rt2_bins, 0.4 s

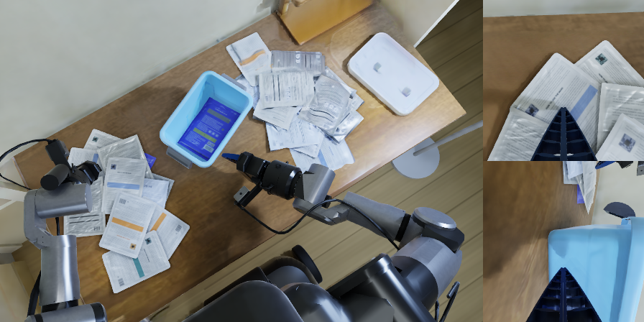R 403 -176 52, 76 47 -45, 39 23 89, 0. L 586 197 27, 49 -1 -87, -2 -100 0, 0. Camera 191 -97 1009, 18 -11 -98, -53 -85 0

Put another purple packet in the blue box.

0 128 129 128 128 127 128 255 128 128 128 128 128 128 255
